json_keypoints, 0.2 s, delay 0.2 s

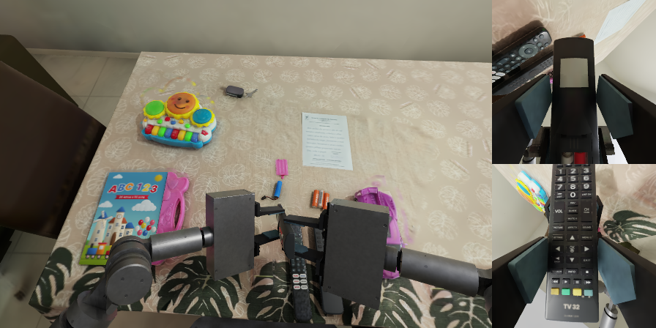R 464 -18 174, 30 86 -40, -82 2 -57, 47. L 497 6 126, 29 -87 -41, 82 1 57, 46. Camera 374 65 608, 48 1 -88, 2 -100 0
{"right": {"points": [426.9, -122.2, 222.2, 490.9, -19.2, 193.4, 436.1, -17.7, 155.0]}, "left": {"points": [461.7, 110.1, 175.0, 523.8, 6.3, 145.3, 469.3, 5.8, 107.3]}}

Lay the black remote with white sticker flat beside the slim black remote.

{"right": {"points": [426.9, -122.2, 222.2, 473.1, -18.7, 180.9, 453.9, -18.2, 167.5]}, "left": {"points": [461.9, 110.1, 175.0, 507.6, 6.2, 134.0, 485.7, 6.0, 118.7]}}
